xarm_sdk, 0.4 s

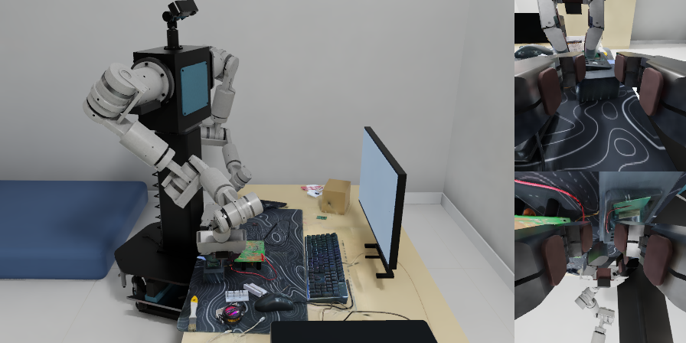R 286 -241 60, -31 67 -68, -92 -40 2, 40. L 227 -194 59, 25 -96 -14, -97 -25 -3, 52. Camera 940 -1678 962, -32 88 -34, 94 34 0
right.set_servo_cartesian([285.6, -241.2, 60.0, 178.0, 47.4, -67.8])
right.set_gripper_position(339)
left.set_servo_cartesian([226.8, -193.6, 58.6, -168.1, -82.1, -87.5])
left.set_gripper_position(437)

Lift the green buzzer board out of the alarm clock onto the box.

right.set_servo_cartesian([286.5, -244.9, 56.8, 177.7, 47.4, -68.3])
right.set_gripper_position(336)
left.set_servo_cartesian([226.8, -193.6, 54.6, -168.5, -81.8, -87.0])
left.set_gripper_position(431)
